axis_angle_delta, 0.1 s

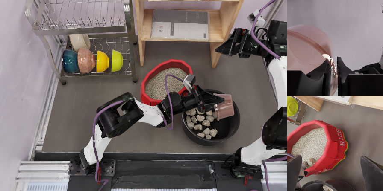R 421 -245 275, 66 61 -43, 36 -77 -53, 85. L 219 -216 221, 28 -94 21, 3 23 97, 6. Camera -160 36 950, 48 5 -88, 3 -100 -4

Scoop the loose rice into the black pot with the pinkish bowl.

right position: 0.0 0.0 0.0
left position: 0.1 -0.1 -0.3; rotation: 1.00 -0.03 0.00 0.7; gripper: 0.0
